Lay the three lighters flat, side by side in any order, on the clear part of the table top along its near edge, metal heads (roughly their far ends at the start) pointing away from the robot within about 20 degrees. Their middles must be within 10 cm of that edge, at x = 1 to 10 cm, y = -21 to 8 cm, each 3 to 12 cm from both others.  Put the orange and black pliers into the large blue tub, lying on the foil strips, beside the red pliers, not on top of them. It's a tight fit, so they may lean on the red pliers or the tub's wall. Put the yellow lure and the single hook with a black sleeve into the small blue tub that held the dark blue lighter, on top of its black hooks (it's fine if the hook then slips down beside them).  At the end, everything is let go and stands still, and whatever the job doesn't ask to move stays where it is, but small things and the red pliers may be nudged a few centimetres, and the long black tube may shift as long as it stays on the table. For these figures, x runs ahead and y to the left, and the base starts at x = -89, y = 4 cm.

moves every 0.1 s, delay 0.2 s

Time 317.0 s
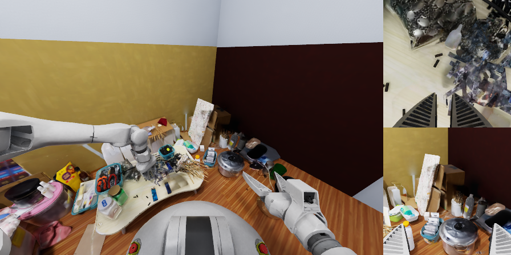C534 R574610327501535594600499499119e552561165 L440664356500600504559497581021e399526299 E500533

L504510498
L502509498
L502507499499498500500
L502506500
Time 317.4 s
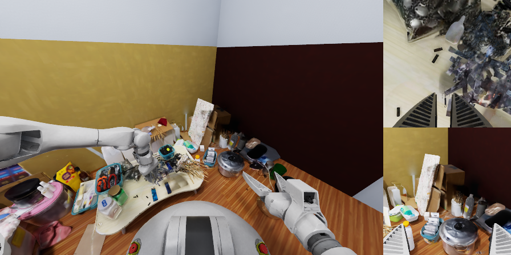C534 R574610327501535594600499499119e552561165 L442668355500600503557497582021e400530300 E500533

L501507497
L501507497
L501504499500498500500
L500502500
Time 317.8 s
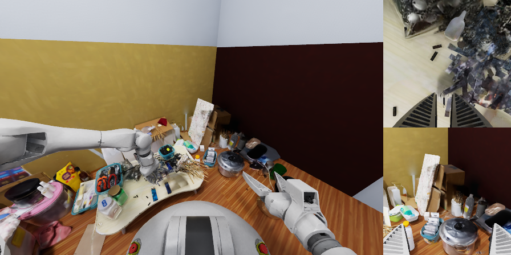C534 R574610327501535594600499499119e552561165 L444671355501600502556498583021e401532300 E500533

hold
hold
hold
hold
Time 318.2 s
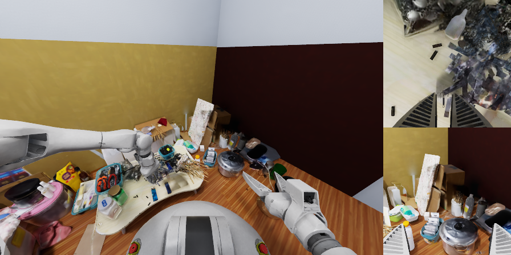C534 R574610327501535594600499499119e552561165 L444671355501600503554497584021e401533301 E500533

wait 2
L500502500
L501505499
L501506500
L500506500
L499506500
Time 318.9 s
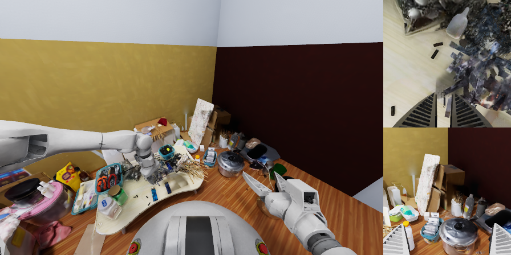C534 R574610327501535594600499499119e552561165 L444672354501600503554497584021e401533300 E500533

L499505500e498508497
L499505500e498509497
L497508496
L496506497
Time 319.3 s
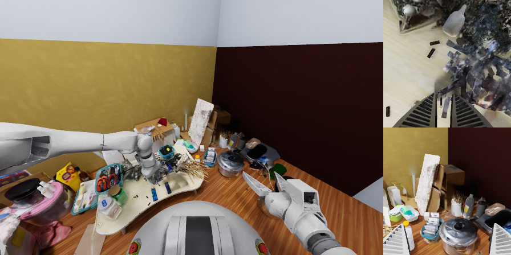C534 R574610327501535594600499499119e552561165 L445674355501600503554497584021e401535301 E500533

L498503501
L498502502
L499502503
L499502503
